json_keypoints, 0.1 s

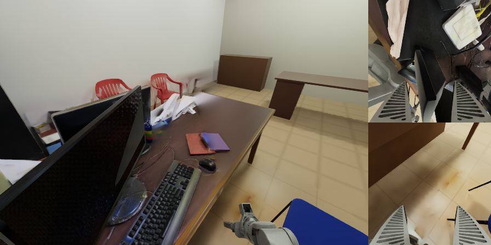R 448 -245 -174, 52 -3 -85, -1 -100 3, 119. L 13 473 255, 41 -25 -88, 79 58 20, 107. Base. Camera 46 27 670, 86 0 -50, 0 -100 0
{"right": {"points": [385.1, -241.7, -71.1, 447.9, -175.5, -175.5, 447.2, -314.2, -171.6]}, "left": {"points": [-35.5, 503.7, 360.8, 63.3, 510.6, 267.9, -36.9, 436.2, 242.9]}, "base": [0.0, 0.0, 0.000]}

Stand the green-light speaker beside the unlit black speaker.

{"right": {"points": [385.1, -241.7, -71.0, 447.9, -175.6, -175.3, 447.2, -314.2, -171.4]}, "left": {"points": [-33.6, 502.0, 356.3, 65.3, 508.7, 263.2, -35.6, 433.9, 238.6]}}
